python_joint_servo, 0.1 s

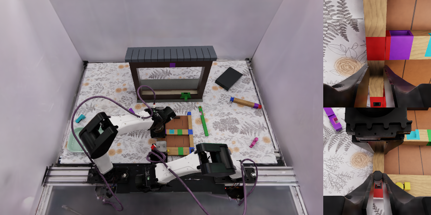R joints 97 119 80 -65 74 108, 112 57 84, 96 4 -27, 3 -100 -3, 12. L joints -53 99 61 -41 -11 -51, 195 58 27, 26 -3 -96, -1 -100 3, 20. Camera -179 23 949, 51 2 -86, 0 -100 -2
right.servo_j([1.694, 2.083, 1.389, -1.143, 1.284, 1.884])
right.gripper.move(0.012)
left.servo_j([-0.925, 1.724, 1.060, -0.716, -0.192, -0.893])
left.gripper.move(0.020)

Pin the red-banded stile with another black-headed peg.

right.servo_j([1.717, 2.153, 1.430, -1.269, 1.329, 2.035])
right.gripper.move(0.000)
left.servo_j([-0.918, 1.731, 1.045, -0.737, -0.202, -0.876])
left.gripper.move(0.000)
